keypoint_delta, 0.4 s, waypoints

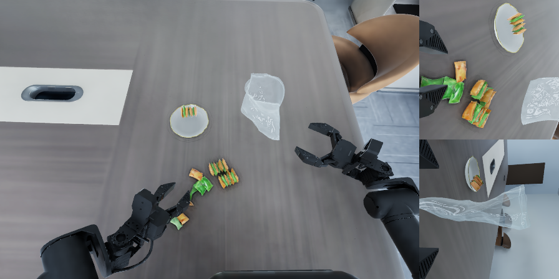R 315 661 334, -80 16 58, 59 0 81, 108. L -97 677 138, 37 66 66, 87 1 -49, 48. Camera 756, 0 90 43, 100 0 0

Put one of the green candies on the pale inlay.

R500500500 L491500459501508485518509487
